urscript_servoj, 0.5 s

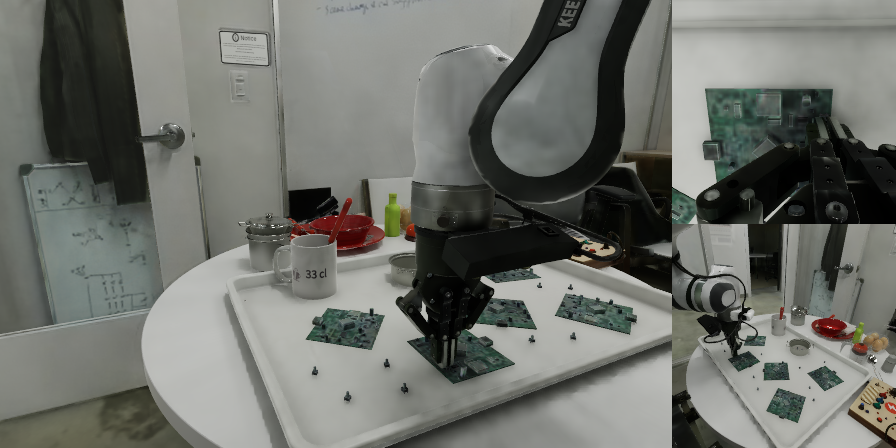R joints 14 25 7 -140 -10 165 38, 439 175 27, -1 -1 -100, 13 99 -1, 2. Camera 129 497 305, 84 -47 -25, -49 -87 -2
servoj([0.2356, 0.4390, 0.1139, -2.4453, -0.1787, 2.8712, 0.6553])
rq_move(250)

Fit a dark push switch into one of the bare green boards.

servoj([0.2380, 0.4493, 0.1101, -2.4382, -0.1807, 2.8788, 0.6512])
rq_move(254)
